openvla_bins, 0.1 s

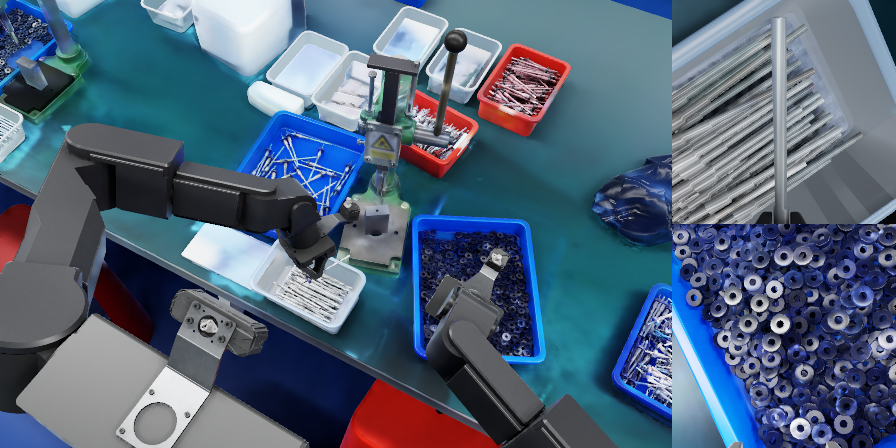R 203 133 1089, 12 2 99, 84 53 -11, 27. L -35 84 1169, 20 70 69, 49 53 -69, 6. Camera 1137, 0 -55 -84

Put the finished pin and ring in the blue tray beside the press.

128 123 136 109 122 124 73 118 113 141 136 130 141 0
